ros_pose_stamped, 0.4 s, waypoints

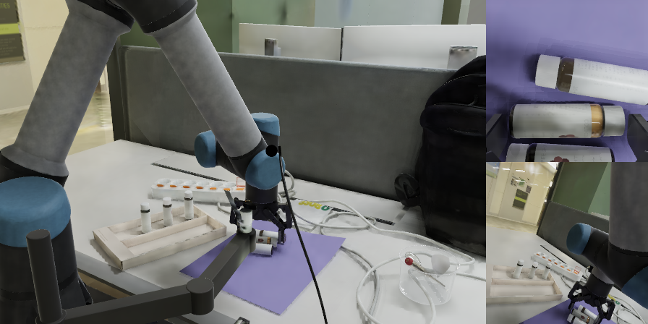R 509 -102 24, 0 0 -100, 39 -92 0, 85. Camera -352 -606 566, 79 51 -33, 54 -84 0
pose: {position: {x: 0.5087, y: -0.1018, z: 0.0237}, orientation: {x: -0.980, y: -0.201, z: 0.001, w: 0.000}}
gripper: {position: 0.0849}

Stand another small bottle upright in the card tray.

pose: {position: {x: 0.5088, y: -0.1008, z: 0.0156}, orientation: {x: -0.979, y: -0.202, z: 0.001, w: 0.001}}
gripper: {position: 0.0450}
